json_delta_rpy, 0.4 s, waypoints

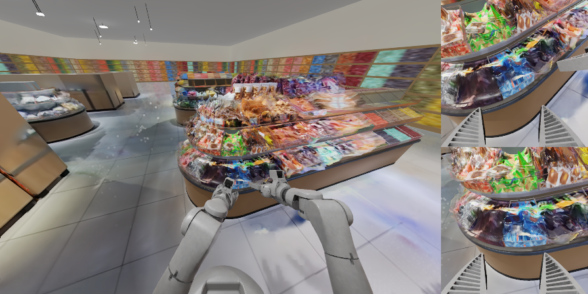R 541 -197 978, 76 21 -62, 15 -98 -14, 84. L 497 -25 978, 76 -21 -62, -38 -91 -16, 84. Base. Camera 53 25 1551, 84 -1 -54, 0 -100 1

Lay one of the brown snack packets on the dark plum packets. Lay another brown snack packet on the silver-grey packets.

{"right": {"position": {"x": 15.7, "y": 4.4, "z": 41.2}, "rotation": {"roll": 1.4, "pitch": -3.2, "yaw": 0.8}, "grip": 0.69}, "left": {"position": {"x": 13.6, "y": -36.3, "z": 44.5}, "rotation": {"roll": 0.6, "pitch": -3.8, "yaw": -3.3}, "grip": 0.66}}
